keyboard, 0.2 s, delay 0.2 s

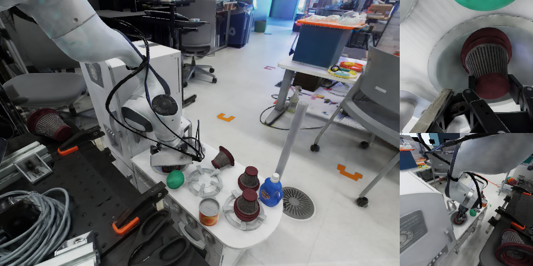R -107 576 612, -6 92 38, -99 0 -15, 46. Camera 595, 2 59 81, 100 -3 0

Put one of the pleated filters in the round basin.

> r1 x40
